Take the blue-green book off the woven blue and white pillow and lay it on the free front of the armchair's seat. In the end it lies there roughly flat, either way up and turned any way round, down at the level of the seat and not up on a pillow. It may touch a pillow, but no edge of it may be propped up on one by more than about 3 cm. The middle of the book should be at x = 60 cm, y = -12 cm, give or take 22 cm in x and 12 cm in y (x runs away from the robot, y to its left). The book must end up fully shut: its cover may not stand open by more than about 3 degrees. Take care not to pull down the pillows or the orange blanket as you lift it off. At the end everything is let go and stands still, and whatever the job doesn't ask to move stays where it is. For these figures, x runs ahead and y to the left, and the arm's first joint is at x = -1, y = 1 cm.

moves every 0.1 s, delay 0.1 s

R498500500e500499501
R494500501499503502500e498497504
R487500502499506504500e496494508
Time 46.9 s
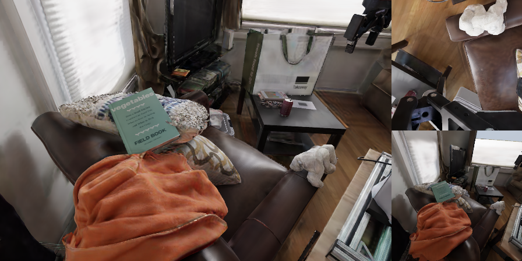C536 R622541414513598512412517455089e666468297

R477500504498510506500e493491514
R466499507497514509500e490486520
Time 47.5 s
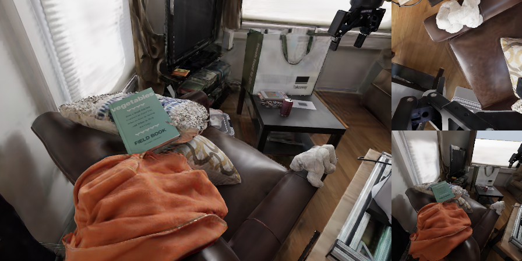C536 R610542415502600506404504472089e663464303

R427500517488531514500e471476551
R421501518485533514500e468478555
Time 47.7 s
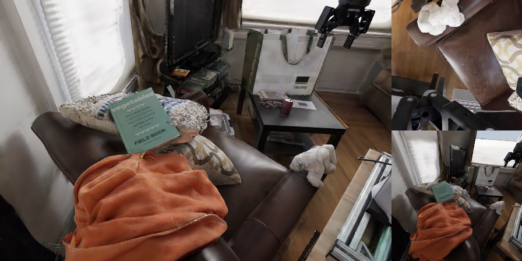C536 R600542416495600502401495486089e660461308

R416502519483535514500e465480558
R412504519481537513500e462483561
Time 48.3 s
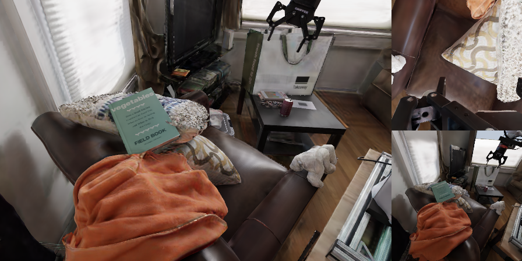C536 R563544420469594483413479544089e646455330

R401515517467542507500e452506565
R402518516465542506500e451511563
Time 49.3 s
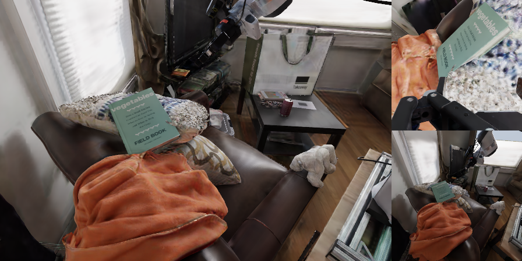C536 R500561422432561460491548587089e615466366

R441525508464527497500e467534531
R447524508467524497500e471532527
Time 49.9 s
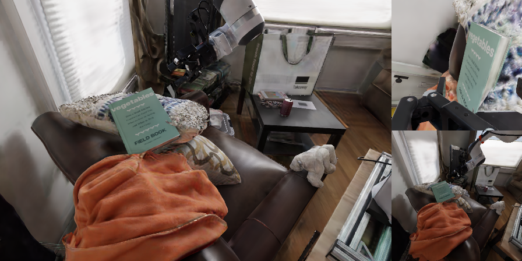C536 R480572421421545459519583553089e603478377

R480506506488509499500e490514508
R485501506493506499500e494509505
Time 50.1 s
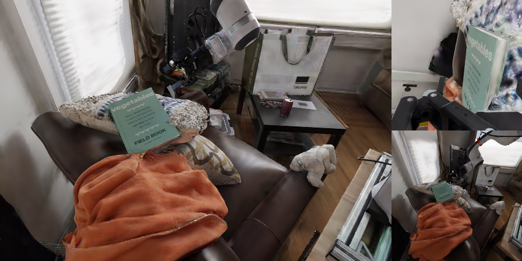C536 R477575421419542459522586545089e601480379

R490499506496505500500
R492497505497504500500
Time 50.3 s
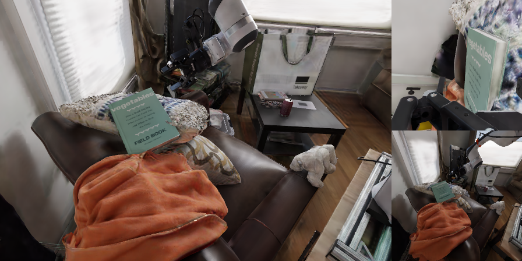C536 R476575422418541459523588542089e600481379

R493497504498503500500
R494498504498503500500
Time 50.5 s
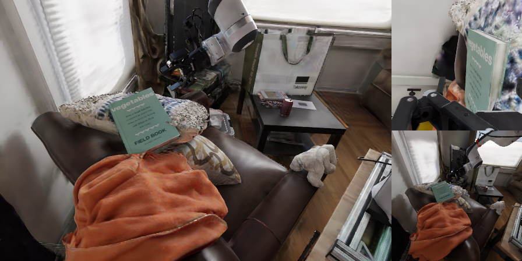C536 R475575422418541460524588541089e600481379

R495499503
R497500502
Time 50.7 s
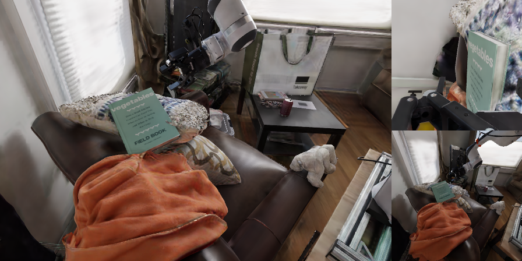C536 R475575422418541461524588540089e600482379

R499501502
R500501501
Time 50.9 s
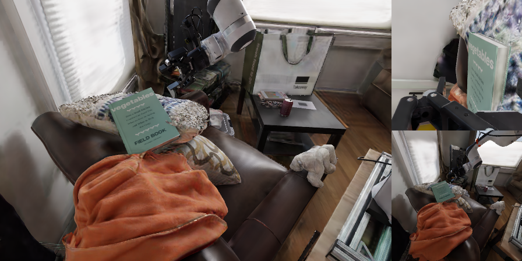C536 R474575423417541461525588540089e600482379

hold
hold
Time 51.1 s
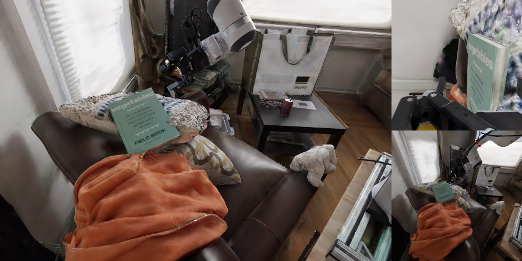C536 R474575423417541461525588539089e600482380

hold
hold
R498506501499499502460
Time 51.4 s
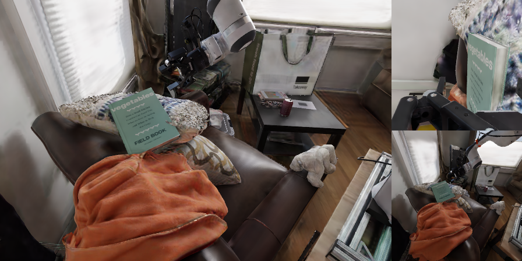C536 R474575423417541461525588539089e600482380

R494514502498499504460
R489526503497499508460
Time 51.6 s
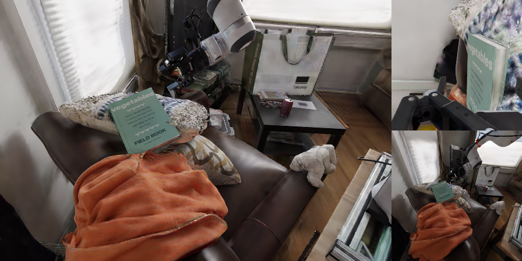C536 R474575423417540461525589539082e599483380

R485535504497498511470
R488529502498497510480
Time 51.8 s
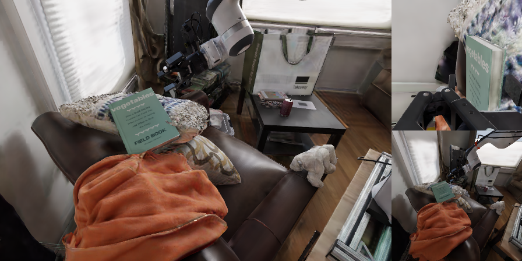C536 R472579424416538462524590537062e598485382

R483524499498496511490
R480515496498496511500
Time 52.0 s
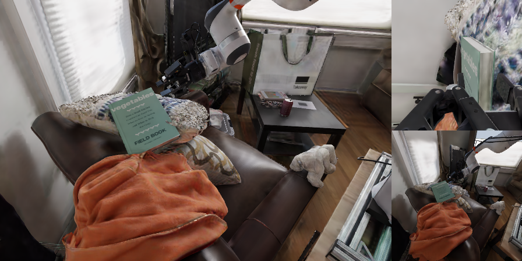C536 R471585424415534461520591535047e597490385

R479509494499496511500
R479505492500496508500
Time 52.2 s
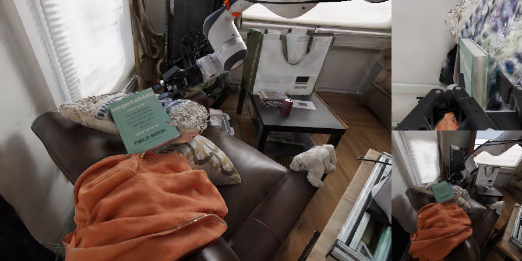C536 R468587424414530460517593533046e595494387

R482502492500496506500
R484501491501497505500
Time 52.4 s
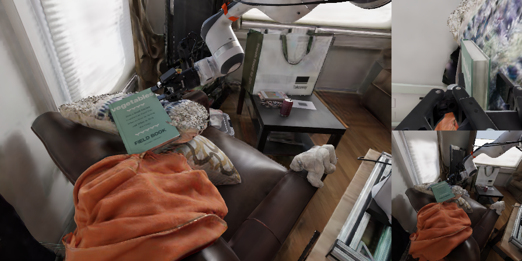C536 R465588423413527459514594532046e594497388

R485503489501497504500
R489503490502497503500
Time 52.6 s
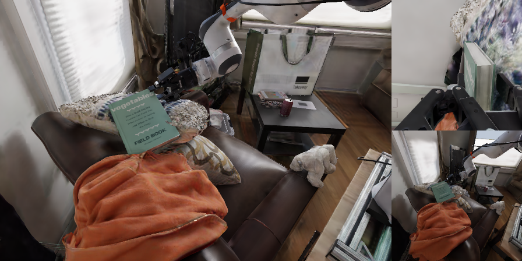C536 R463588423413526458512594532046e593498389

R490504490502497502500
R490505489502497502500
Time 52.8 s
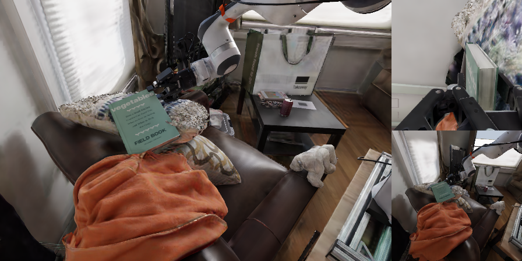C536 R462587422413525458512594532046e593499389

R489505488502497502500
R489506488502498502500
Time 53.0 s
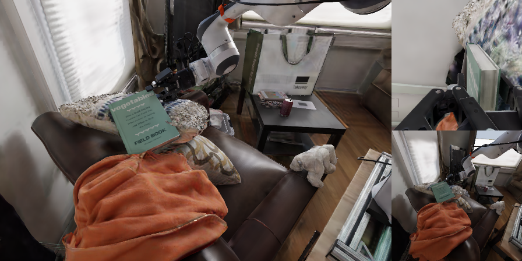C536 R461587422413525458511594532046e592499389

R490506489502498501500
R492506489502498501500
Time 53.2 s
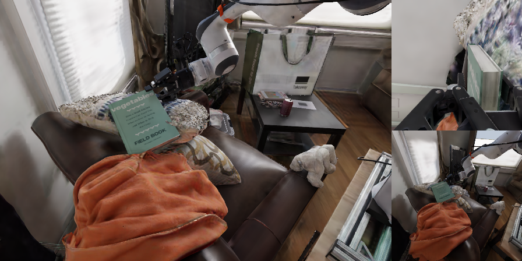C536 R460587422413524458511594532046e592500389

R494506490502498501500
R495507491
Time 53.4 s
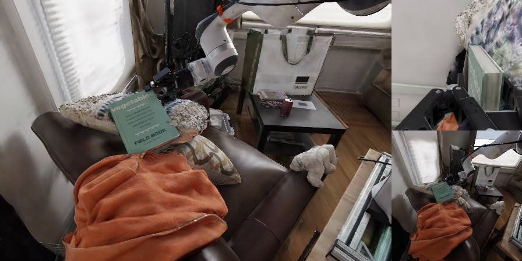C536 R460587421413524458510594532046e592500389

R496507491
R496506491
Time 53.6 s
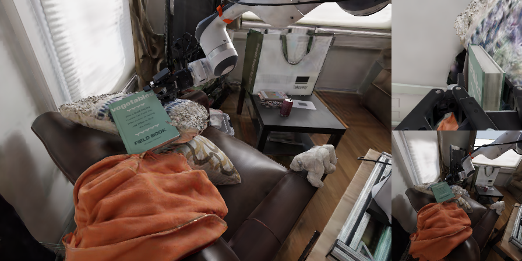C536 R460587421413524458510594532046e592500389

R496506492
R497506492
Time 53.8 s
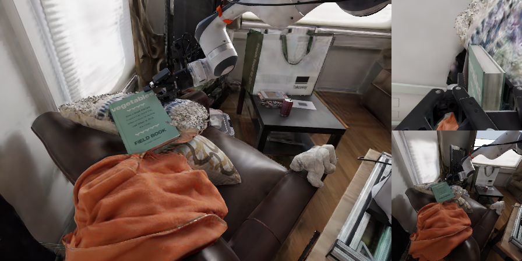C536 R459587421413524458510594532046e592500389

R497506493
R497506493
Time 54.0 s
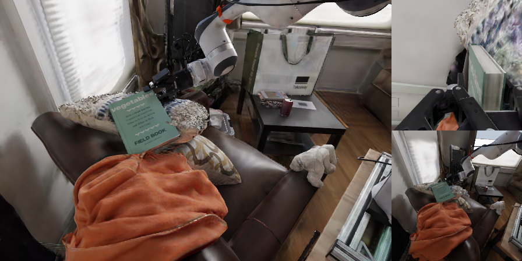C536 R459587421413524458510594532046e592500389

R497506493
R497506493501498500460
R497506493501498500460
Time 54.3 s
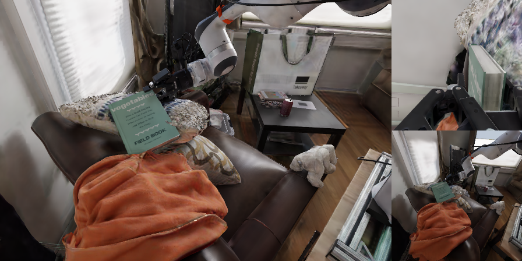C536 R459587421413524458510594532045e591500389

R498506493501498500460
R498504492501498500467
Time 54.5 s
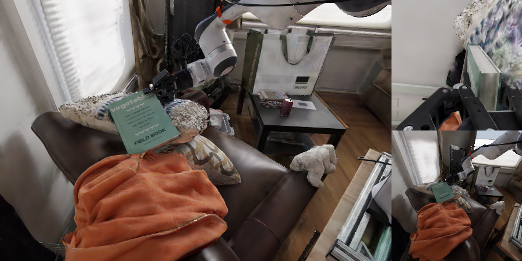C536 R459588421413524458510594532029e591501389

R498501491501498500476
R498501491501498500476
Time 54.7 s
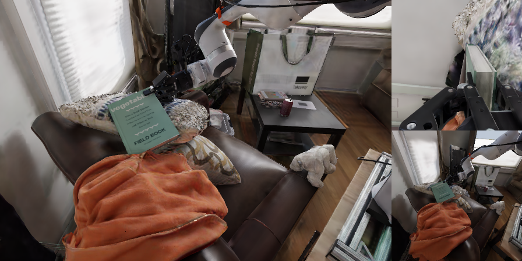C536 R459589421412524458510594532024e591501389

R498501491501498500476
R498501491
R498501491
R498501491
R498501491
R499491492
R499482492
R501465493500499500490
R504449494500500500490
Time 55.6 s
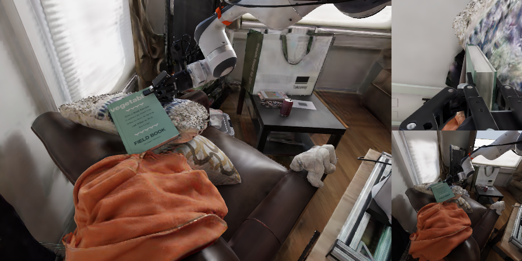C536 R459588421413524458510594533024e591501389

R514432501498503498490
R526421508496506497490
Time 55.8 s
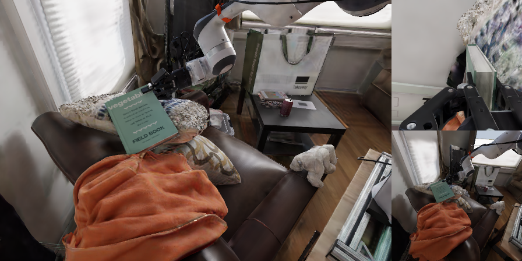C536 R458584421412523458509594534024e592499388

R528434507496505497490
R539449511495505497490
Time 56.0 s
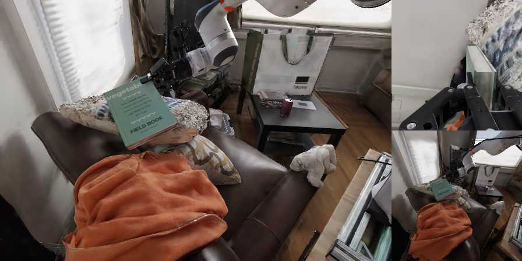C536 R458575422412524460510594533024e594494386

R546464514495505497490
R552473518494506496490
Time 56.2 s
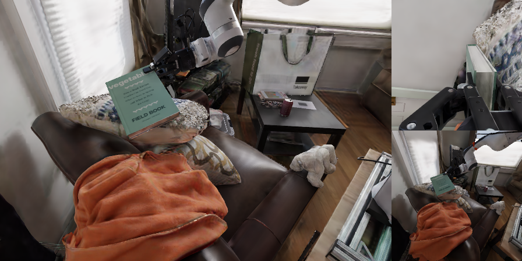C536 R461569425411524461511594533024e597489384

R544477514494505497490
R545476514494504498490
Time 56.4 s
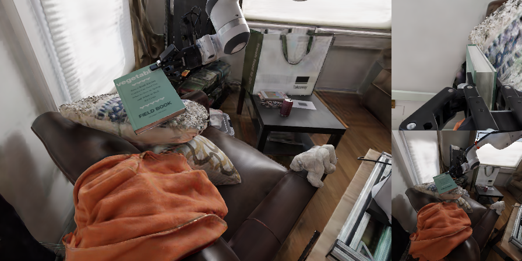C536 R467568428410526464514594532024e599486384

R546474513494504499490
R550473515493503500490
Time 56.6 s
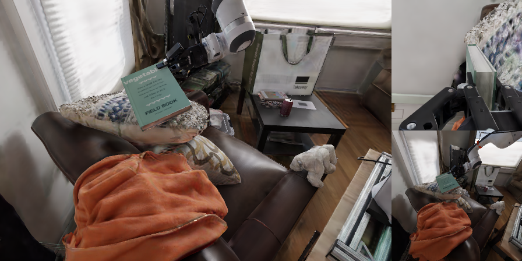C536 R472568432410527466517594531024e602484384

R543473510493502500490
R544473512493502500490
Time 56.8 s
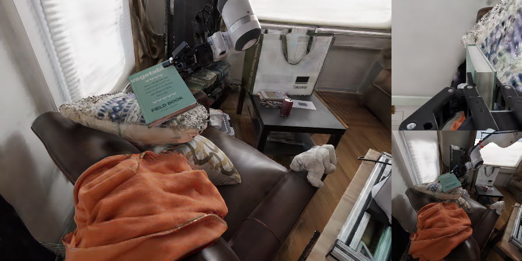C536 R477568435409527468518594530024e604482384

R546475512494503500490
R550476514494503500490
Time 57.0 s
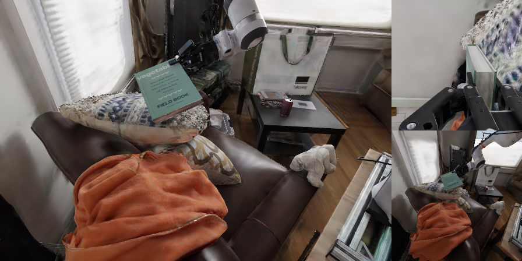C536 R481567439409527470519594529024e606481384

R543476509494502500490
R544477510494501500490
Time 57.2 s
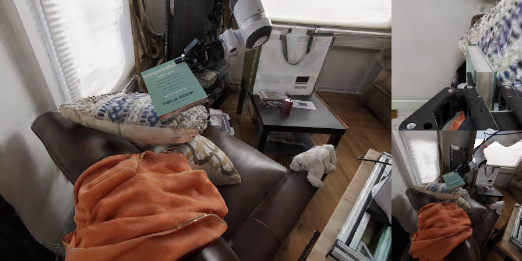C536 R487567443408528472520594527024e608480385

R546478510494501500490
R549479512494501500490
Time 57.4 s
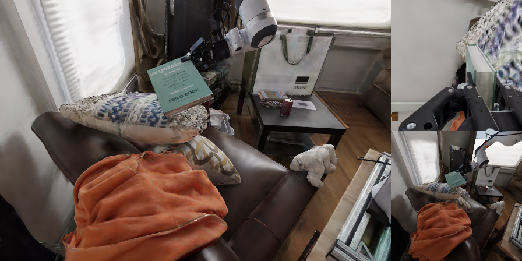C536 R491566446408527473520594526024e610479385

R543480507494501500490
R544481508494501499490
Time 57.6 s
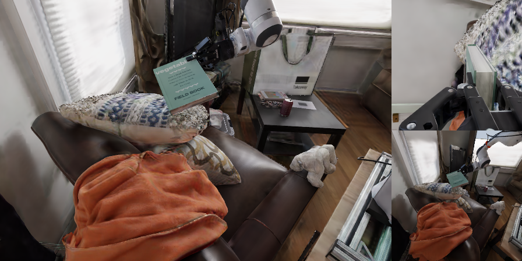C536 R496566450407527475521594525024e612478385

R546483509494501499490
R549484511493501499490
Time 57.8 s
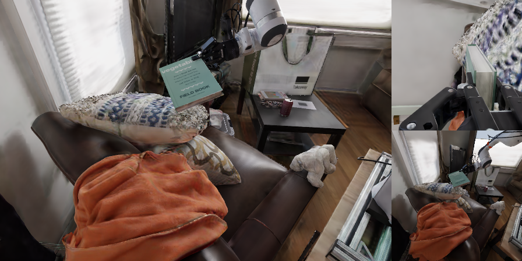C536 R501567453407528476522595524024e614478386

R542482506494501500490
R543484507494501500490
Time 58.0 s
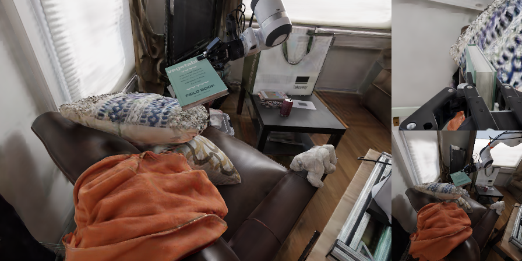C536 R507568456407528478523595523024e615478387

R544486507494501500490
R548488509493501499490
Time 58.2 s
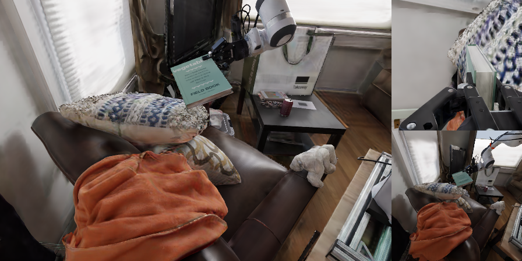C536 R511568459406528479524595522024e617478387

R540486505493501500490
R541489506493501500490
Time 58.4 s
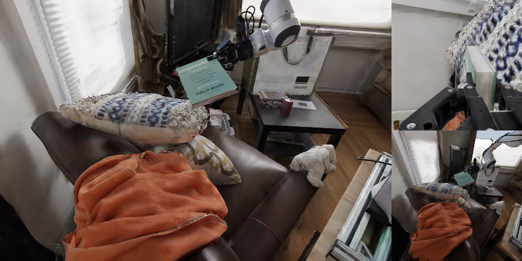C536 R517570463406529481525595520024e618478388

R541492507493501500490
R545496509493502500490
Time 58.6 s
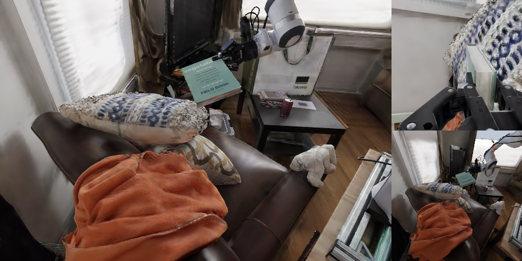C536 R521571465406530482526595519024e620478389

R537494506494501500490
R538497507494501501490
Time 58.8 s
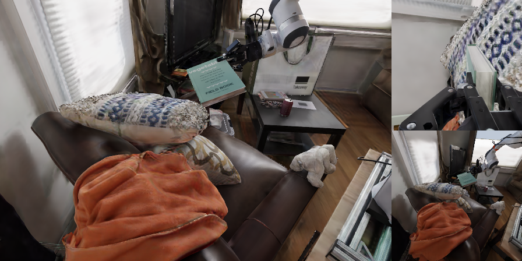C536 R527572468406530484528595517024e621478390

R538500508493501501490
R541504510493502501490
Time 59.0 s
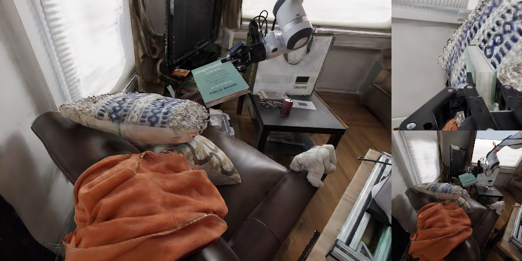C536 R531574471406531486529594516024e622478391

R534500507494501501490
R535502508494501501490
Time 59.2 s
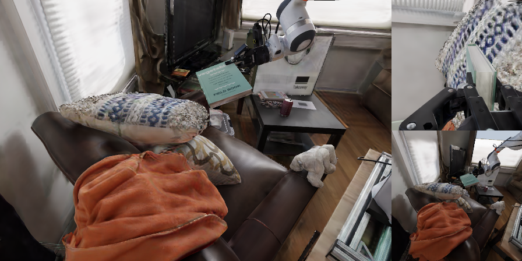C536 R536577473406532488530594514024e623479392

R535503509495501501490
R537506511495501501490
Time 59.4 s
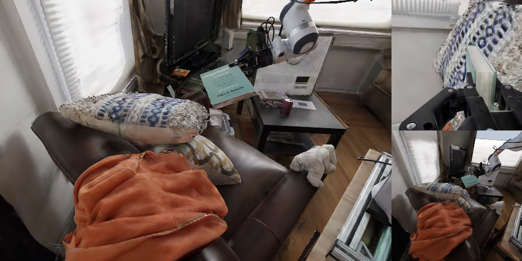C536 R541580475406532489531594511024e624480394

R530501509495500502490
R530504510496500503490
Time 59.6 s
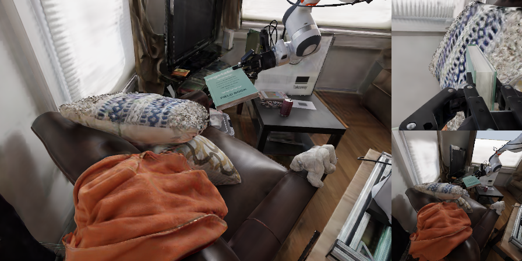C536 R545584477406533491532594509024e625482395

R531508511496500503490
R534513512496501502490
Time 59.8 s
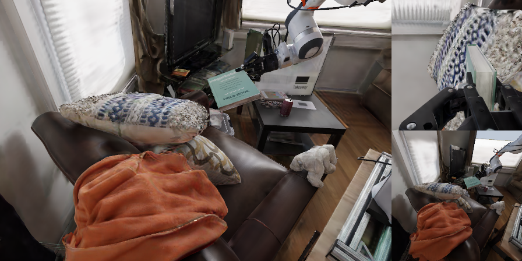C536 R549587479406533492533594507024e626483397

R528507509497500502490
R527510508497499503490
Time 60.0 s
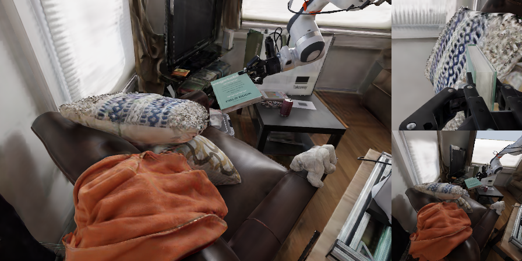C536 R553591482406534494534594505024e627486399

R525512508497499503490
R527517509497500503490
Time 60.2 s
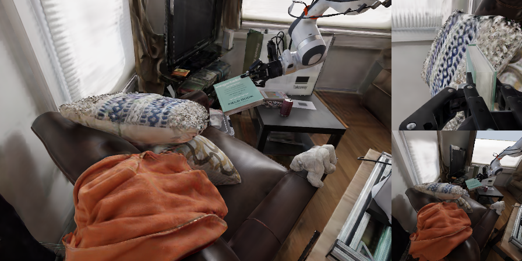C536 R557595483406535495534594504024e628488401

R523511507498499503490
R522514507498499503490
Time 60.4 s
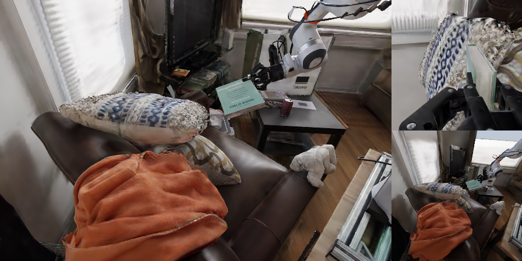C536 R560600485406535496535594502024e629491403

R521516508498500503490
R521520508497500503490
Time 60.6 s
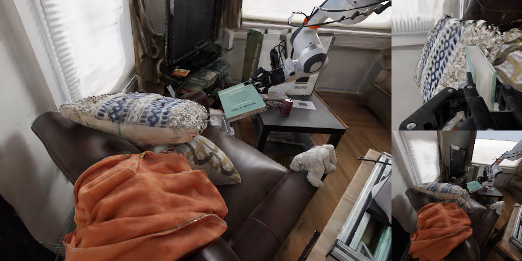C536 R563605486407536497536593502024e629494405

R517513507498500504490
R516516507498500504490
